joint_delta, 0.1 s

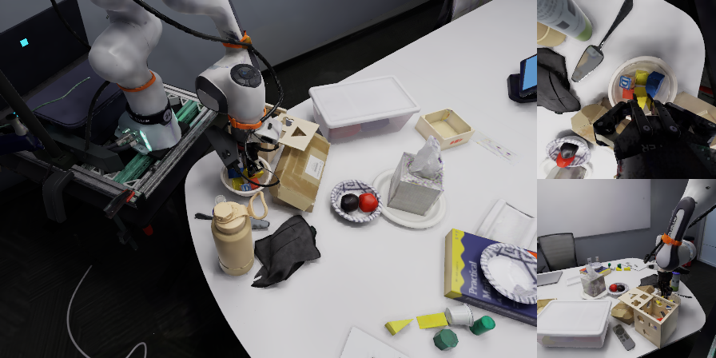R joints 14 2 -16 -163 8 164 -67, 345 -24 71, -4 2 -100, -82 57 5, 25. Camera 662 -571 834, -26 56 -79, 91 42 0

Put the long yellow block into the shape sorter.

R486323511477378355672475
